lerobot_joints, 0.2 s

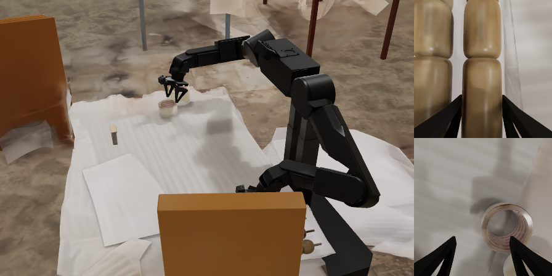R joints 22 63 -19 -94 -62 25 67, 302 -506 107, 31 10 -95, 35 -94 1, 67. L joints 0 -61 -53 130 52 54 -38, 258 284 41, 50 -4 -87, -9 -100 0, 48. Camera 823 1425 1239, -28 -78 -56, -94 34 0
{"right_j1.pos": 22.4, "right_j2.pos": 63.0, "right_j3.pos": -18.9, "right_j4.pos": -94.2, "right_j5.pos": -62.2, "right_j6.pos": 25.2, "right_j7.pos": 67.1, "right_grip.pos": 67, "left_j1.pos": 0.2, "left_j2.pos": -61.4, "left_j3.pos": -52.6, "left_j4.pos": 130.2, "left_j5.pos": 51.9, "left_j6.pos": 54.2, "left_j7.pos": -37.8, "left_grip.pos": 48}

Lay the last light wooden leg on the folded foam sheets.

{"right_j1.pos": 22.4, "right_j2.pos": 63.0, "right_j3.pos": -18.9, "right_j4.pos": -94.2, "right_j5.pos": -62.2, "right_j6.pos": 25.2, "right_j7.pos": 67.1, "right_grip.pos": 40, "left_j1.pos": 0.2, "left_j2.pos": -61.4, "left_j3.pos": -52.6, "left_j4.pos": 130.2, "left_j5.pos": 51.9, "left_j6.pos": 54.2, "left_j7.pos": -37.8, "left_grip.pos": 63}
